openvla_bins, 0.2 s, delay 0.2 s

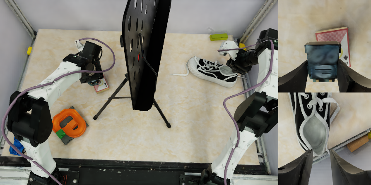R 436 -118 897, -27 2 96, 41 -90 13, 30. L -216 -71 920, -15 -6 99, 96 -25 13, 47. Camera 884, 1 -42 -91

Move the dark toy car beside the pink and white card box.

128 128 128 127 128 128 91 132 130 131 128 126 126 8
